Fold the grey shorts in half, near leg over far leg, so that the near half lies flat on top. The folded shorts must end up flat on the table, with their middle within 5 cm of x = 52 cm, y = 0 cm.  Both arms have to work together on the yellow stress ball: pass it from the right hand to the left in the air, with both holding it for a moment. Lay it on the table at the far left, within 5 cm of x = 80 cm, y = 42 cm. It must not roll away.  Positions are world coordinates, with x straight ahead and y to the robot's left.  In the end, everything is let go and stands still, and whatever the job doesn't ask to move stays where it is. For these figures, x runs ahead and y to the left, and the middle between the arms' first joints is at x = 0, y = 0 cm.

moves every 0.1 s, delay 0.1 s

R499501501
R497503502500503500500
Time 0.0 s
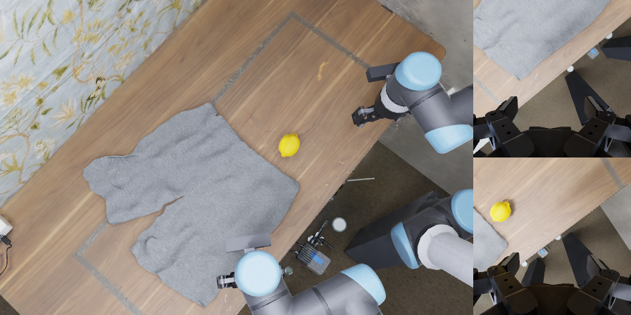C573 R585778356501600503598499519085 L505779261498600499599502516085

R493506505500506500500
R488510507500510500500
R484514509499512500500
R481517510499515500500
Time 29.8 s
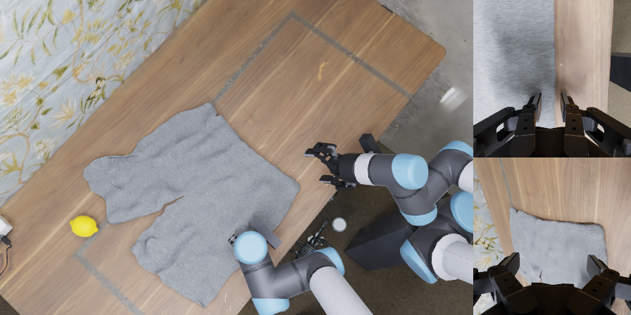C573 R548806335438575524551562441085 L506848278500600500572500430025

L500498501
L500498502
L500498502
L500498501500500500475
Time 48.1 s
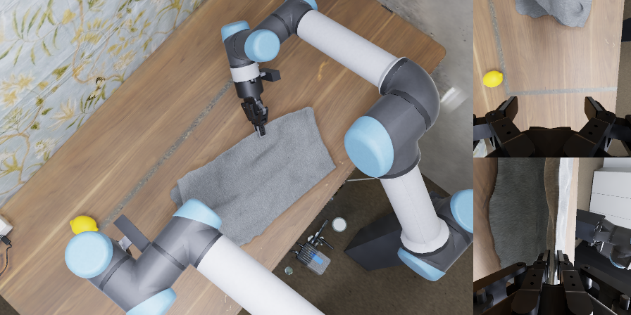C573 R515821363525560424541422452009 L436772268500600500572500431085

R494514507500500500525
R494514507500500500516
R494514507
R494514507501500501500
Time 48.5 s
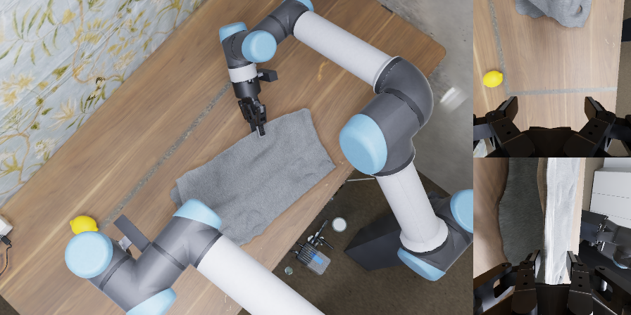C573 R513825365525560424541422453034 L436772268500600500572500431085

R493514508
R493514508
R495510506
R497510504502500501500
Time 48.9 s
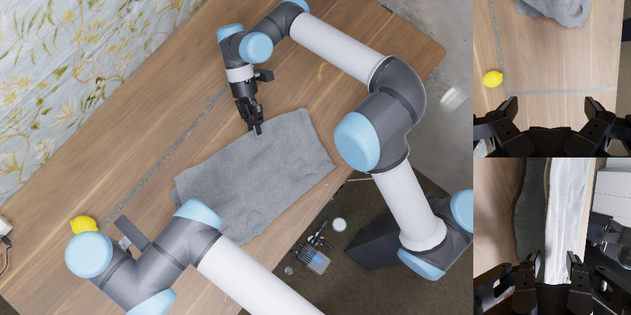C573 R511831367525560424542423452034 L436772268500600500572500431085

R497512503503500502500
R496515504503500503500
R496514504503500503500
R496515503502500503500
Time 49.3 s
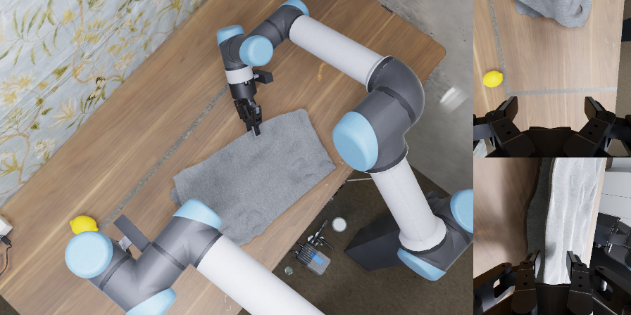C573 R510835368523563426543425450034 L436772268500600500572500431085

R497516503502500502500
R496516503502500502500
R497516503503500502500
R497512502
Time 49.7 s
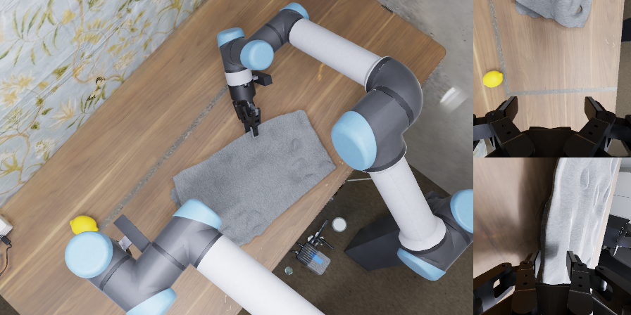C573 R509841370522566428545428448034 L436772268500600500572500431085

R495506505
R491501508
R489500512
R490500511
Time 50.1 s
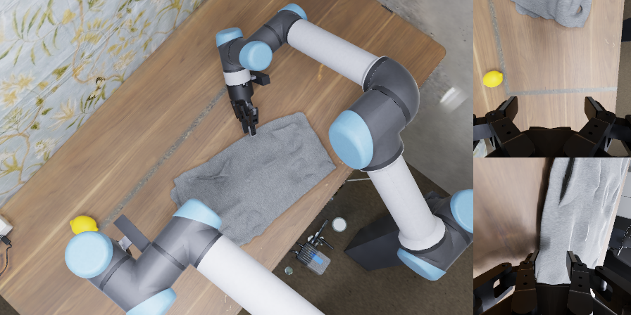C573 R507843372521567429546429447034 L436772268500600500572500431085

R488489513
R486478514
R493461516505500507540
R502452514510500513540
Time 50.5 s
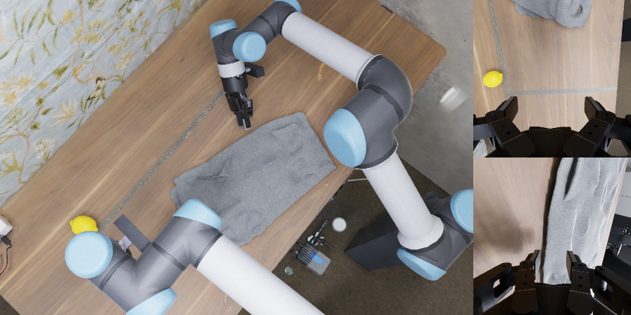C573 R503838377521567429546429446034 L436772268500600500572500431085

R506464509509500511540
R501482504504500505539
R499497501501500501528
R499498500501499501516
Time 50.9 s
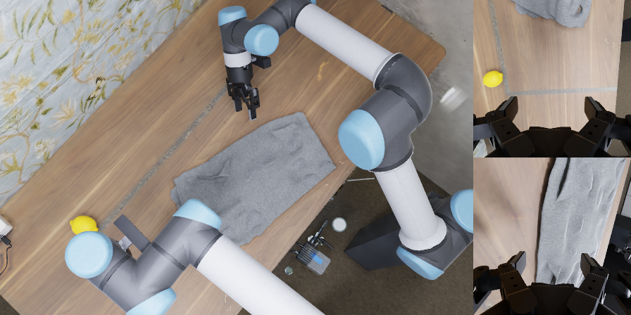C573 R504828380513575435553439441075 L436772268500600500572500431085

R499498500
R499497500
R499498500
hold
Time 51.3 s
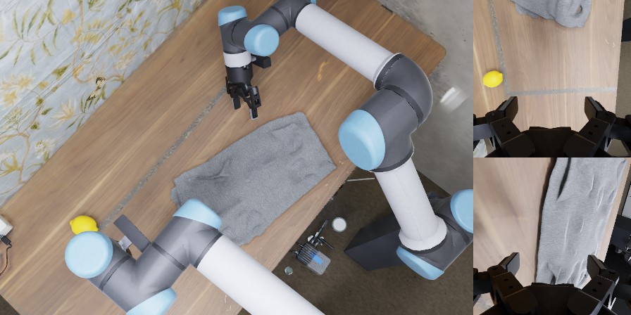C573 R504828380514575435553440441085 L436772268500600500572500431085

hold
hold
hold
hold
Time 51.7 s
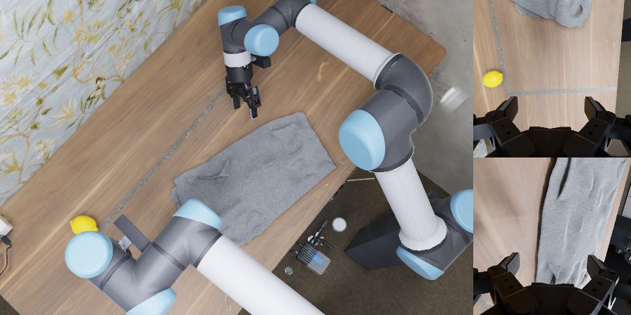C573 R504828380513575435554440441085 L436772268500600500572500431085

hold
hold
hold
hold
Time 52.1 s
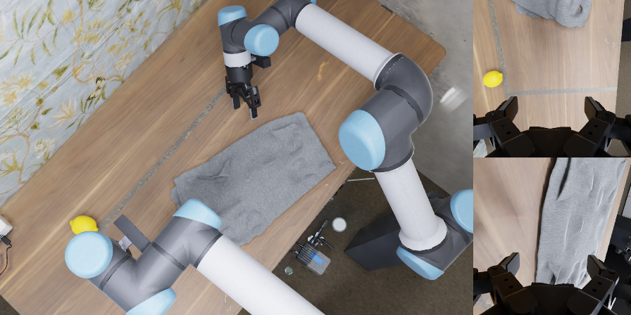C573 R504828380513575435554440441085 L436772268500600500572500431085

hold
hold
hold
hold
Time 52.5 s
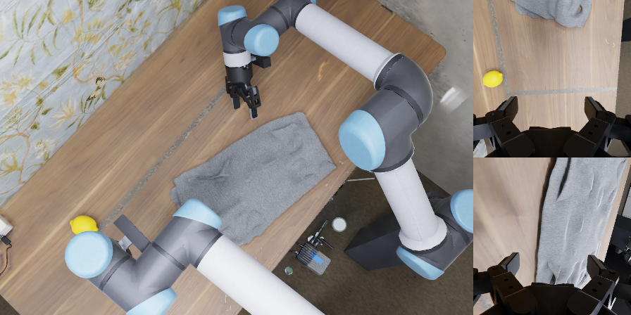C573 R504828380513575436554440441085 L436772268500600500572500431085

done
